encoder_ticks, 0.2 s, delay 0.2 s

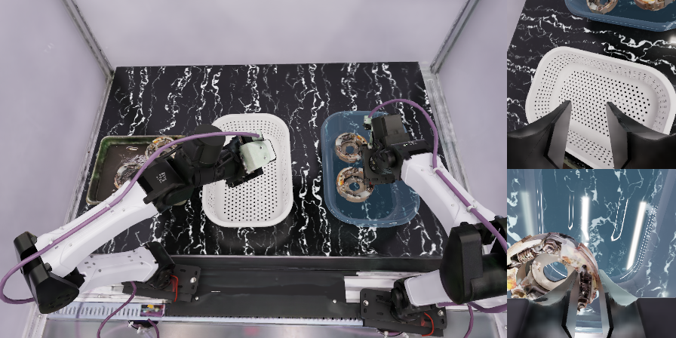R joints 17 85 60 -41 2 6, 300 -213 111, 41 8 -91, 20 -98 0, 21. L joints -44 58 56 -28 4 27, 239 86 263, 58 -64 -49, -81 -45 -37, 40. Camera -161 -2 973, 47 10 -88, 13 -99 -4
2245,3018,2734,1583,2074,2112,21,1547,2711,2691,1729,2088,2360,40

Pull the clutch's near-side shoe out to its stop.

2305,3033,2908,1484,2041,2078,0,1547,2711,2691,1729,2088,2360,41
